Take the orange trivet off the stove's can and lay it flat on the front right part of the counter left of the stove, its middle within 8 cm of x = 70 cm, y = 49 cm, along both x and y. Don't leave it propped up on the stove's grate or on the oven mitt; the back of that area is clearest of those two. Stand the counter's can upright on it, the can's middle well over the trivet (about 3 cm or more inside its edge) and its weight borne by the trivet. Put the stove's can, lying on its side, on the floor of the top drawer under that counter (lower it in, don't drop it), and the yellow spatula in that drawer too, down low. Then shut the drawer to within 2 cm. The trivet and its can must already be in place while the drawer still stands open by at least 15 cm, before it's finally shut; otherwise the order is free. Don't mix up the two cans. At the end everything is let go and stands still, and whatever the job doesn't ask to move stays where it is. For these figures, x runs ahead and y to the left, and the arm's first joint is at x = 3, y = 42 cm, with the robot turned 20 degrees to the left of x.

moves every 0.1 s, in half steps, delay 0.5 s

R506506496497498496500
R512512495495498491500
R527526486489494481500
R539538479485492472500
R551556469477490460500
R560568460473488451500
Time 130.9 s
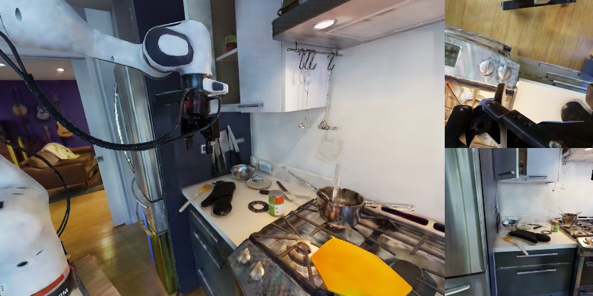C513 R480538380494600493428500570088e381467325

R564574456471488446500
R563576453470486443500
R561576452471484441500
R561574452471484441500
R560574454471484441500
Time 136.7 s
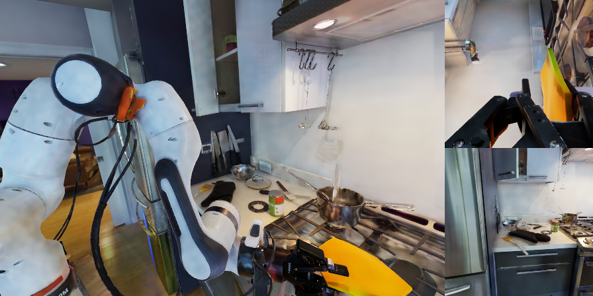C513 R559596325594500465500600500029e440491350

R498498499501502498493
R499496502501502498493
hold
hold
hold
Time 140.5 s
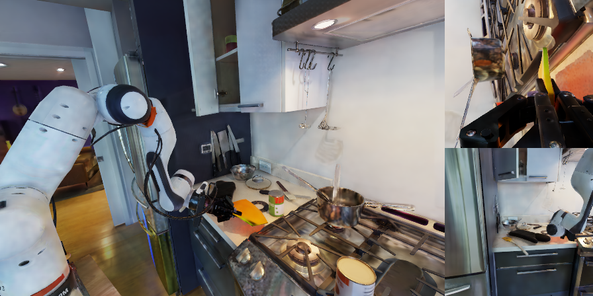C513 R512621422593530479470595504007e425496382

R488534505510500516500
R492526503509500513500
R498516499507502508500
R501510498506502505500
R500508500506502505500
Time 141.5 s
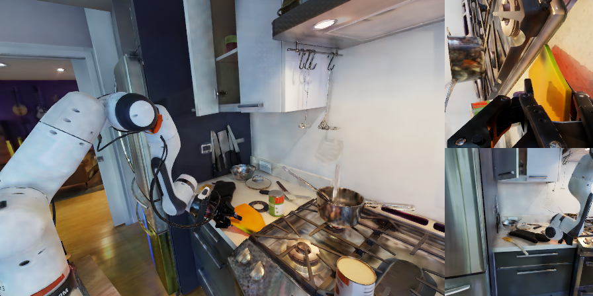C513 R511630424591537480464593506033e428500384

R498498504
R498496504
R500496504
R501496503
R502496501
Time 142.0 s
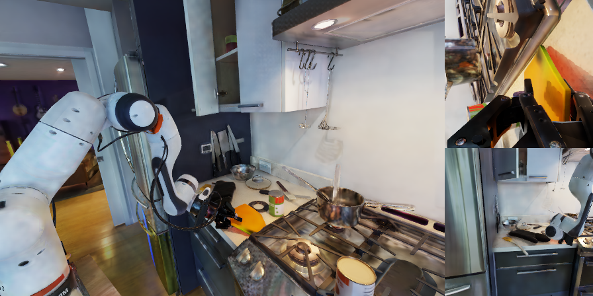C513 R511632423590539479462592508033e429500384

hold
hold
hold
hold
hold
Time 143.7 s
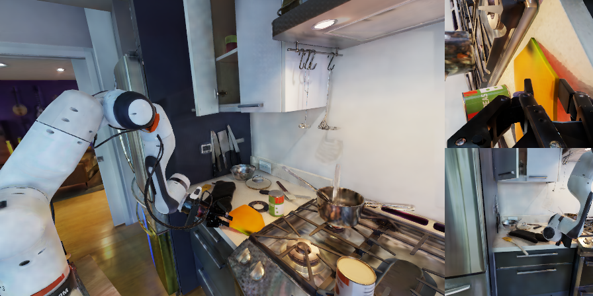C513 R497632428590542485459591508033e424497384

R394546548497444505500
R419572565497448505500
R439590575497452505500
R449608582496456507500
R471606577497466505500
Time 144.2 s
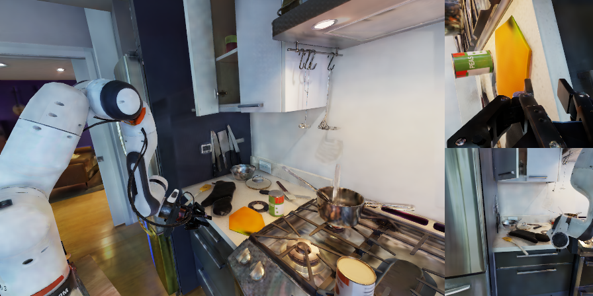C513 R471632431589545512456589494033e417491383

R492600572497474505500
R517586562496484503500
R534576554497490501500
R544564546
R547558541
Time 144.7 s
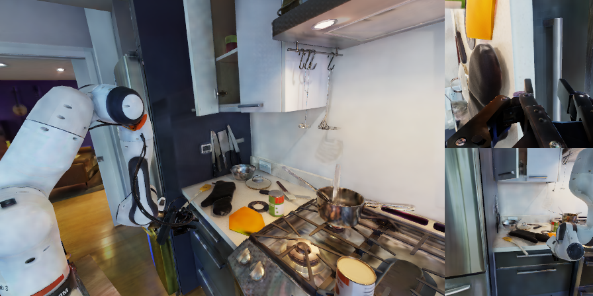C513 R457644444578549540457587478033e418496388

R545552535
R542548532
R540546528
R539546526e506548525
R531540518e502540523
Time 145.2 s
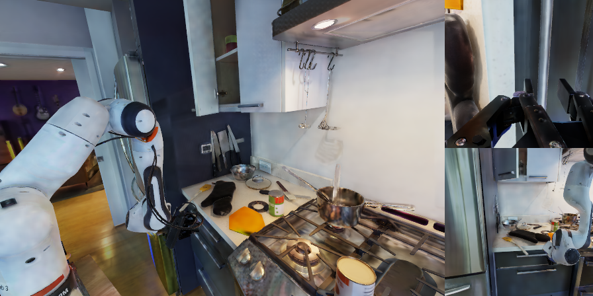C513 R461654452573550546457587475033e422505393

R521532512
R511526510
R505520509
R505518509495498496467
R505516509495498496467
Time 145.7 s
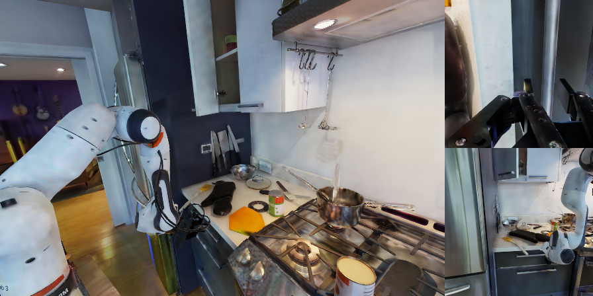C513 R467658456573550546456586476033e425510395

R504516506497498496471
R505510504497500496480
R506504505499500497486
R506504505499500497486
R506504505499500497486
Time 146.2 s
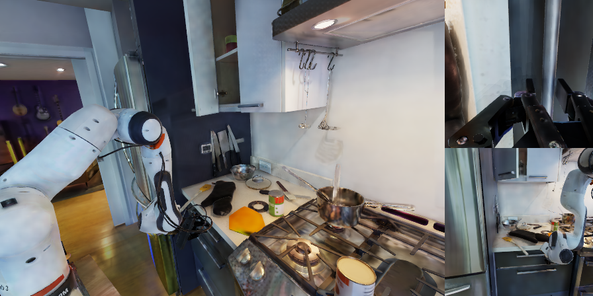C513 R468660457573550546456586475025e425512396

R506504505
R506504505
R506504505
R506504505
R506504505
R506504505
R506504505
R506504505
R493504496
R480504490
R453504473495500506490
R424506454489500513490
R385506430485500522490
R347506408481500531490
R320508390477500538490
R305508380474500543490
R299508378474498545490
R301510378474498545490
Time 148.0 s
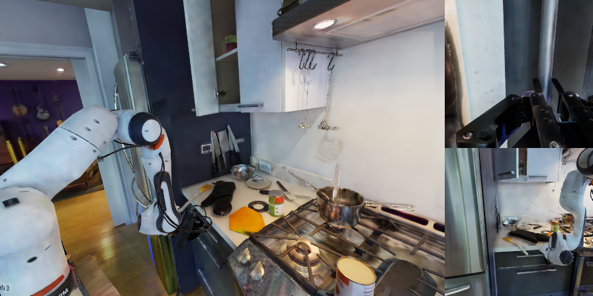C513 R466661456573551545456586473015e423511396

R307510381474498543490
R312510384475498541490
R316512386475500541490
R317512386475500541490
R333512396477500538490
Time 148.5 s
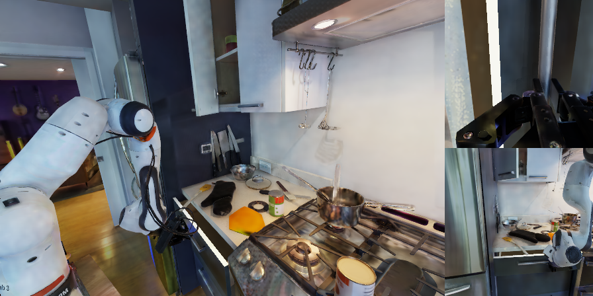C513 R445661443564567538443574465014e419503393

R346514405479500534490
R367514417485500526490
R386514429489500517490
R415514447494500513490
R437514460495500511490
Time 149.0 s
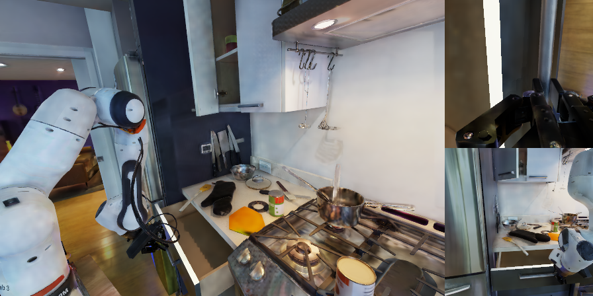C513 R417661425547583529429555456015e414495390

R456514472496500509490
R466514479495502506490
R469514481495502506514
R469514481495502506513
R469514481495502506513
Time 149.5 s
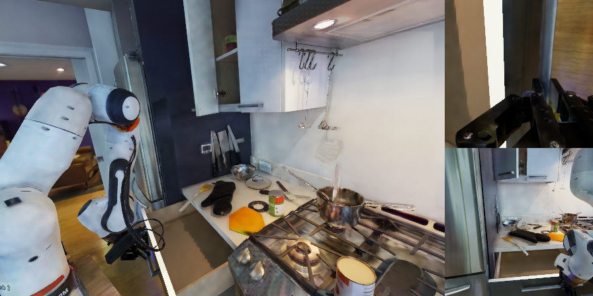C513 R402661417540588525425547454015e411493389

R475510483496502505505
R480506486
R480506486
R480506486
R482506487
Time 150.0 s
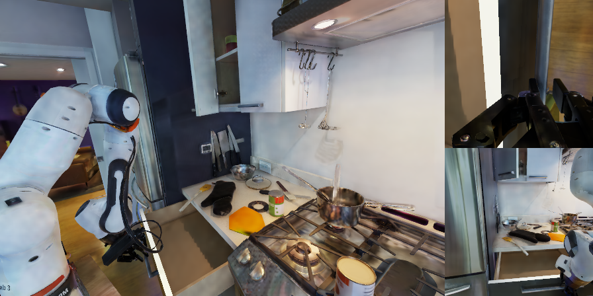C513 R401661416539589524425546453025e410493389

R484506488
R484506488
R484506488
R484506488
R484506488
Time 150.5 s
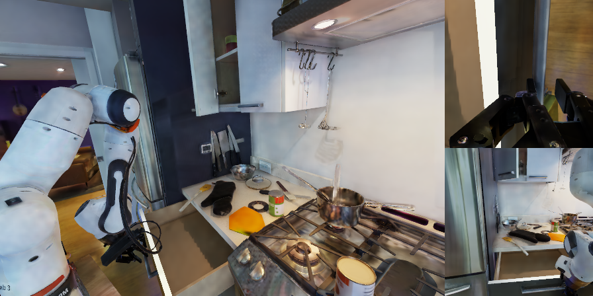C513 R400661415539589524424545453028e410493390

R484506488
R484506488
R484506488
R484506488
R484506488
R476486481
R467464477
R455430469
R446398465
R468370484500502509519
R506352505503510512519
R559352544502522523516
R593358570499530533507
R614368587499538539500
R619380598496542545500
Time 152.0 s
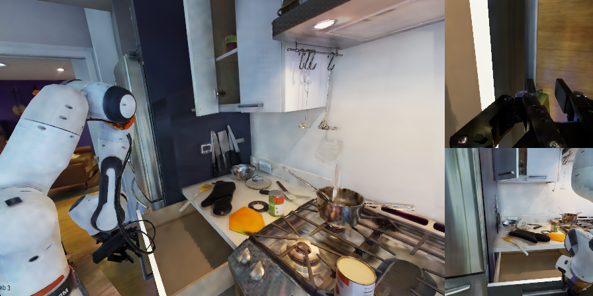C513 R391657412534592519420539454029e407489386

R616396614497546543500e475466428
R620400632495554542500e496480454
R633410656496562536500e525498481
R648416681494568530500e549518508
R652428699492572525500e568536538
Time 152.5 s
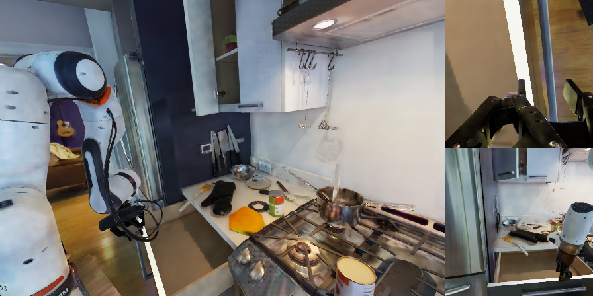C513 R396635425515598513407518467047e401475368

R636446704491570522500e584556565
R610470694489562519500
R593498670487556514500
R580512646487552509500
R575512634486550506500
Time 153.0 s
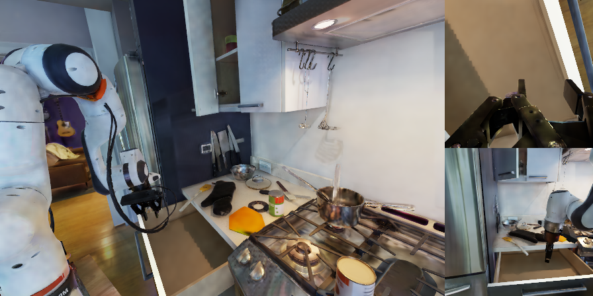C513 R409626443507599509401508491047e403475365

R565506608488540503500
R558500586488534501500
R543496550492522498500
R532494522494514499500
R524492501495510497500
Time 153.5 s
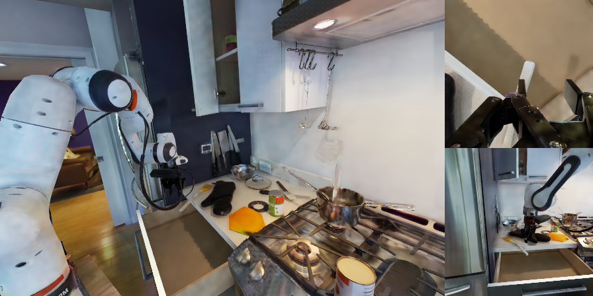C513 R429619480500600504405499530047e415486378

R520490490493508496500
R519488485493506496500
R519486485494506495500
R515488487495504496500
R512490488
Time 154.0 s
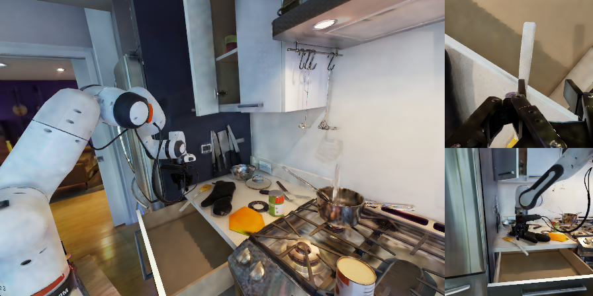C513 R434620492498600502409497541047e419496387

R507490490
R504492491
R501494494
R498496495
R498500495
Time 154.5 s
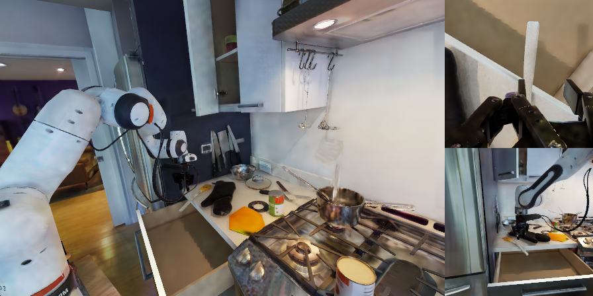C513 R436620492499600500410499544047e419496388

R499502493
R501502494
R500502496
hold
hold
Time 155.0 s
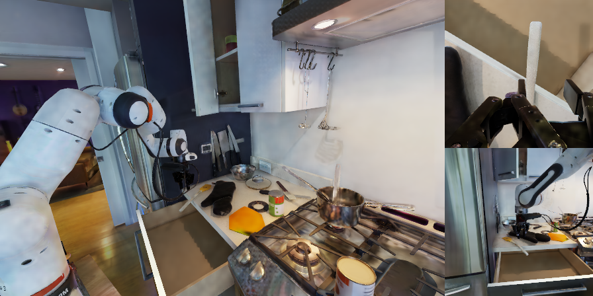C513 R436618491500600500410500544047e419496387

hold
hold
hold
R511510519
R522518537
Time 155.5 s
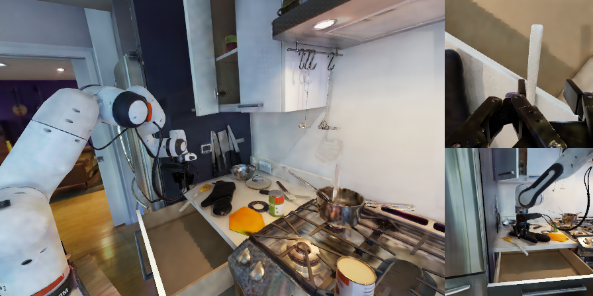C513 R436619490500600499410501544047e419496388

R539534566502502501500
R550550593
R548560597
R544566593498502504500
R532562571
R521554553
R514548536
R508544524
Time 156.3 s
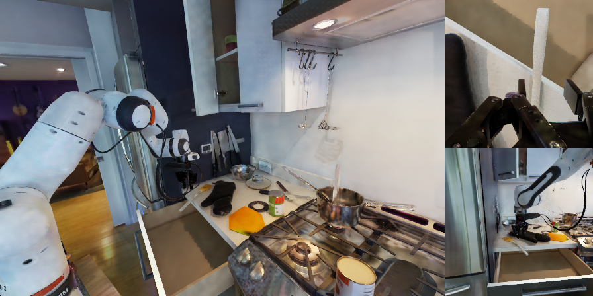C513 R441620496502600501411501545047e420500390

R507548517
R507554512
R505556512
R505556512
R506552514
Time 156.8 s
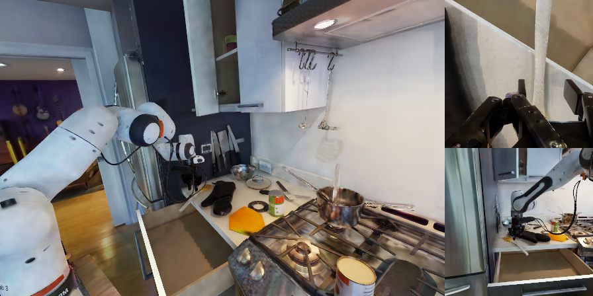C513 R445628505501600501411501547047e422512397

R506546516
R506536519
R506528519
R505522518
R506518516
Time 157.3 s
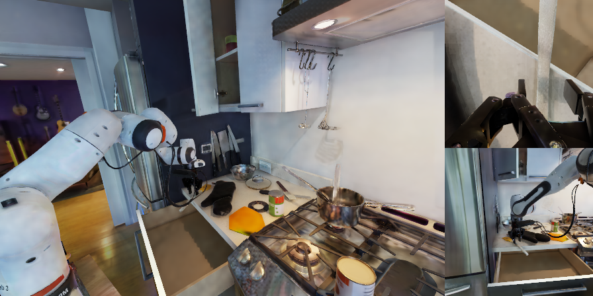C513 R446635504501600499411501546047e423516399

R506518514502498501460
R505516512502498501460
R505514509501498503460
R502508505499498502467
R501502503500498500476
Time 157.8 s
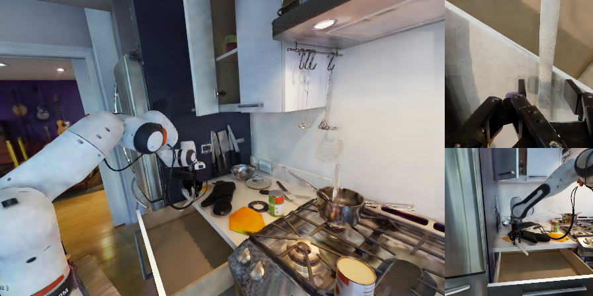C513 R446637505501600499411501546047e423518400

R496496498499498502485
R495496496499498502486
R496496494499498502486
R496496494
R496496494
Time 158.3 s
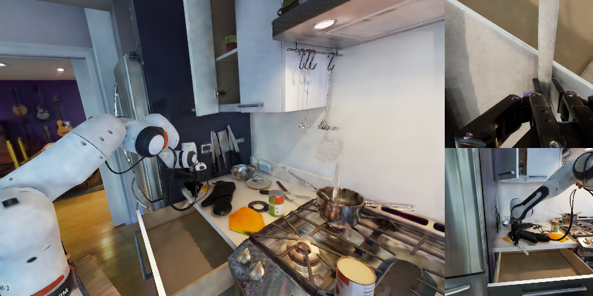C513 R447640507501600500411500546015e423521401

R496496494
R496496494
R496496494
R496496494
R495496493
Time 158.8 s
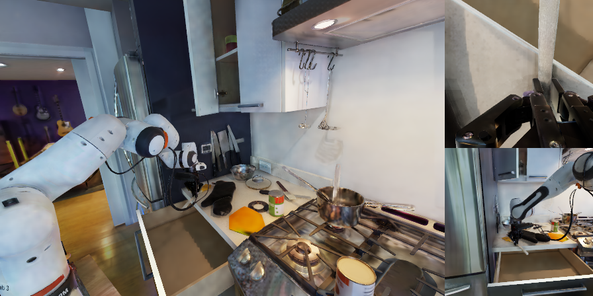C513 R447640507501600500411500545015e423520401

R495496493
R495496493
R494474486
R492452480
R479436456497492501490
R468426433496482500490
R443442399494466499490
R425462372492452498490
R411480350492440498490
R406490341495432497490
R406496336495430496490
R408498337497428496490
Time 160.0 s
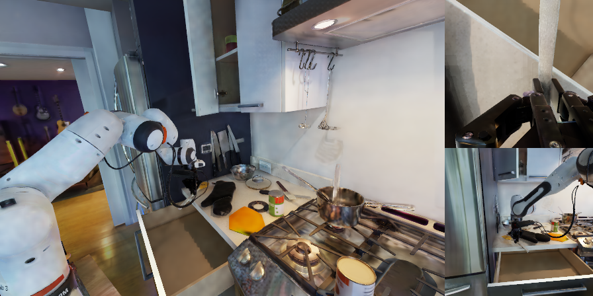C513 R443632503499600500407499538015e423513397

R426538364500442496490
R446576391500454496490
R472618435502472496490
R492646471504486497490
R502662501505494498490e511598579
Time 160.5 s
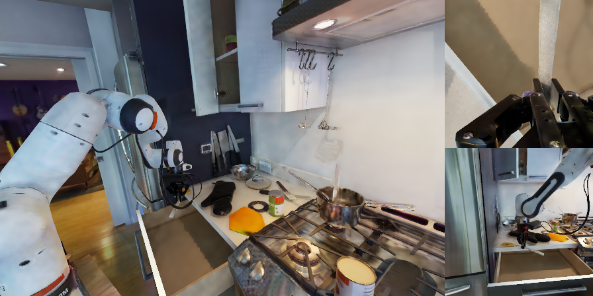C513 R424633477498600493400498496015e422499388

R503672517e506618588
R502654528505502498490
R503632535505504498490
R507600537506504496490
R509574536505506494490
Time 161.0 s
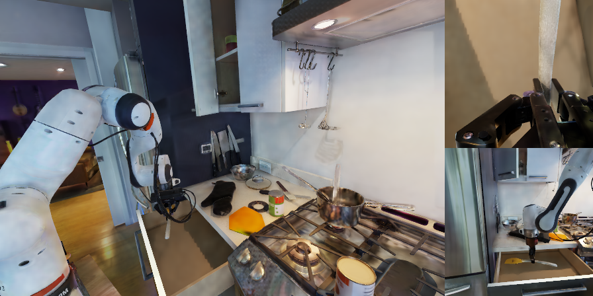C513 R417652461501600491403499475015e421500389

R511558532505506494490
R510550529505504494490
R509536527505504494490
R508526524504504495490
R508516524504504495490
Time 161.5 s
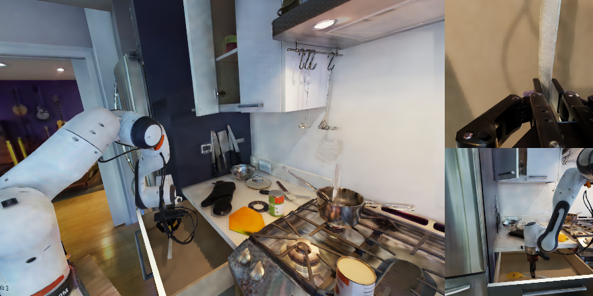C513 R416675460499600491403497475015e423515399

R508510524504504495490
R507508521504504495528
R506508519504504495528
R504508515504504495527
R503508508504502497518
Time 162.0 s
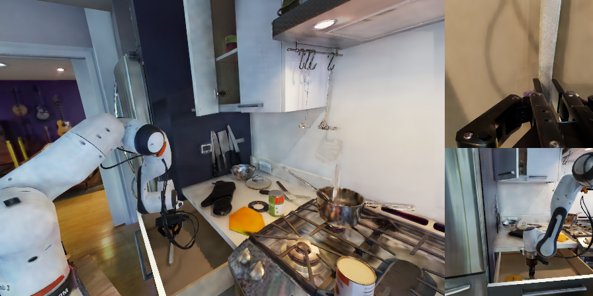C513 R416680461500600491403497475015e423521401

R500506504501502498509
hold
hold
hold
hold
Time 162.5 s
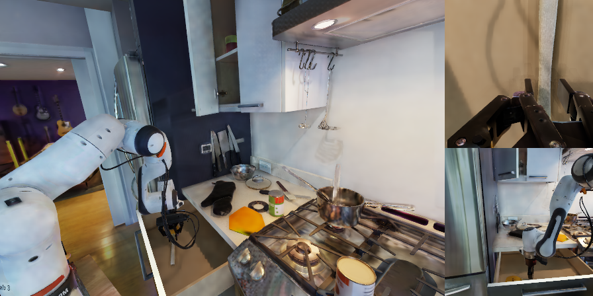C513 R417681464501600493403500476042e423522402

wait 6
R502476496
R504456497
R506410496
R508368493
R510330485
R509306478
R509298469495496502500
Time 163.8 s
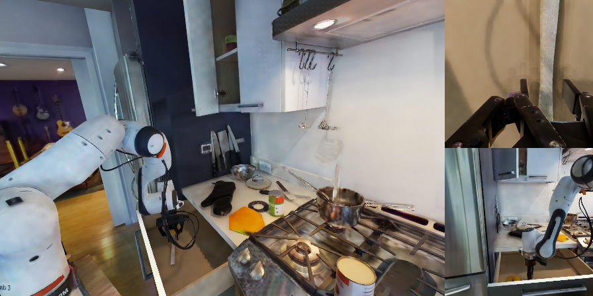C513 R418681465502600494403501477043e422520401

R507298463495494502500
R517304457497498501500
R526310455499500502500
R555328447503508499540
R579342443506516496540
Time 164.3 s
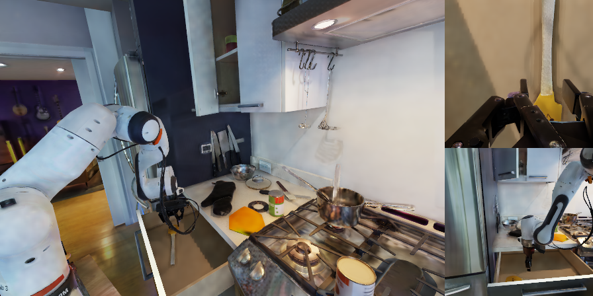C513 R420659469503600496402502479043e422508394

R611374436512526495540
R629400432516532494534
R642434432521538493525
R649460437526540493516
R652478439527544491508
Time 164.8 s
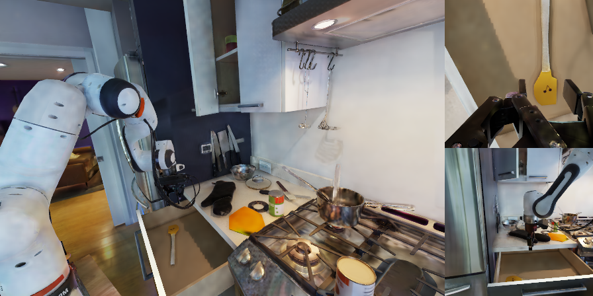C513 R427625468503600498401503484050e417487377

R654486444529546492500
R654488448529548492500
R652488452529550492500
R653490456529550492500
R654494462529550492500
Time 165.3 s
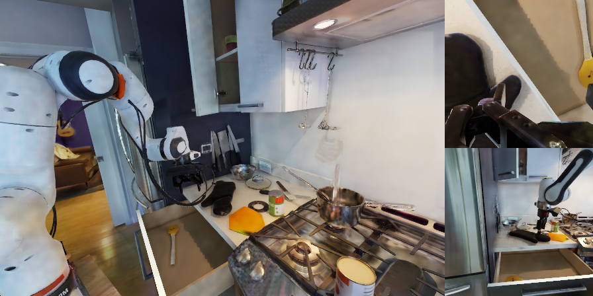C513 R459609458511599510401510512088e414478364

R659496466531550491500
R666498470529548490500
R671500470529548490500
R674500471529548490500
R665502476527546491500
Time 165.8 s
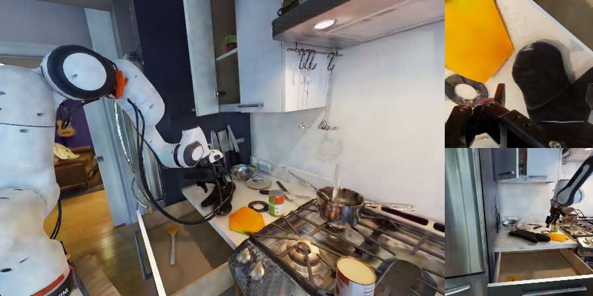C513 R490606448524595522412511545088e419479360

R654502482526542493500
R620504492521532494500
R592506498516524494500e533540527
R557506506511516496500e519528525
R531506510507508499500
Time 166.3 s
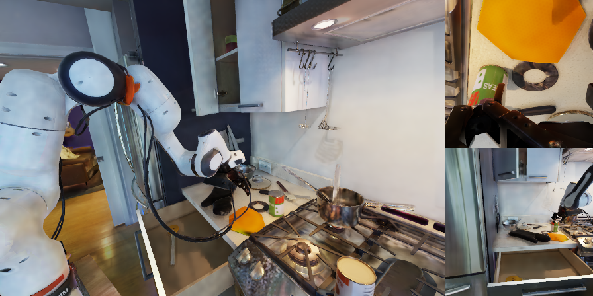C513 R518604440537588529430507571088e427483360

R514504511
R510504507
R507504504
R505506503
R505506504
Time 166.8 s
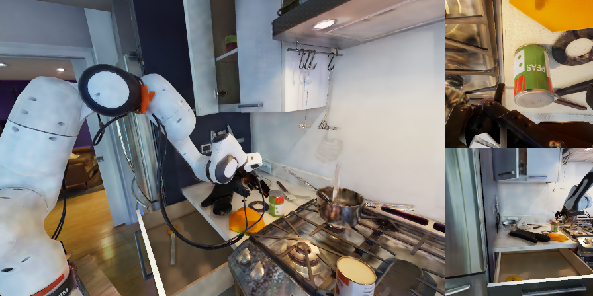C513 R538604437546583530444501583088e434489362

R503504504
R503502504
hold
hold
hold
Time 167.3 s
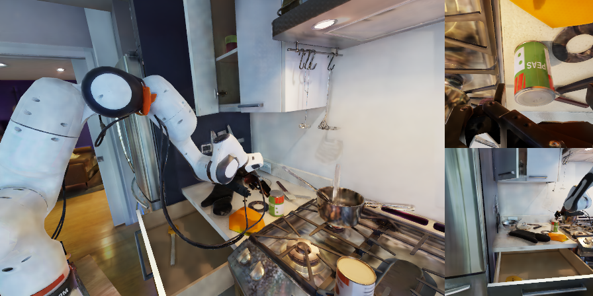C513 R538604437546583530446500584088e434490363

hold
hold
hold
R511514505
R521528512
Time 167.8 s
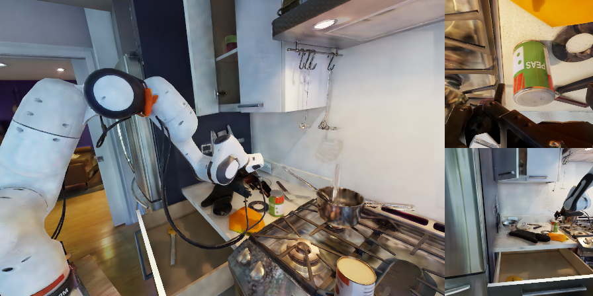C513 R539605438546583531445499584088e435491363

R536546522
R550560529
R558562537
R564558542
R564548542
R561540543
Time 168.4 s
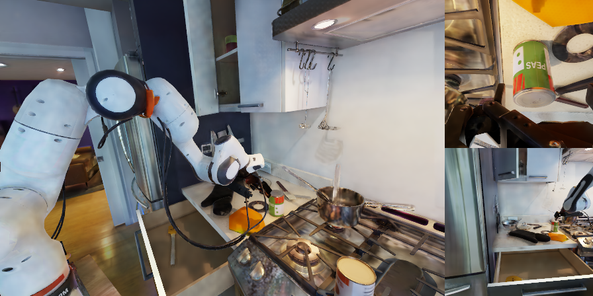C513 R540607439546583531445499584088e437493364

R558536541
R556532541
R552530539
R550530538
R537522529
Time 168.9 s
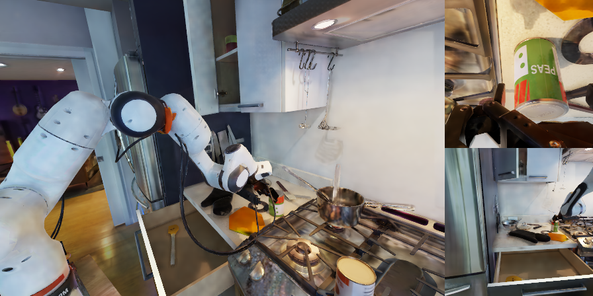C513 R549616444547583532445499583088e444503368

R523516520
R512510512
R504504506
R500502504495500502460
R498500504496500500460
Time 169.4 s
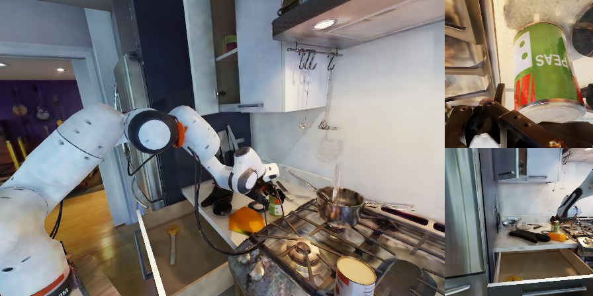C513 R559621450547582532445499584088e449514371

R500500500497500501460
R500502496497500501460
R501502494498502499460
R501502494498502499460
R501502494
